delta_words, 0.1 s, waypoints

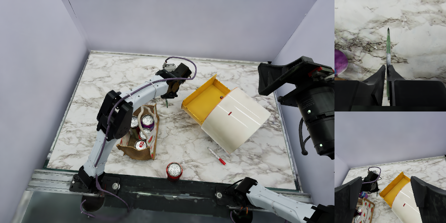R 263 313 281, -2 -2 100, 96 28 3, 90. L 6 780 522, -13 82 55, 99 8 11, 7. Camera 855, 1 88 48, 100 -2 0

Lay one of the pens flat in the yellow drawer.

R right 0 L right 24 up 53 near 6 tipaway 2 cw 6 tipright 5 close 7
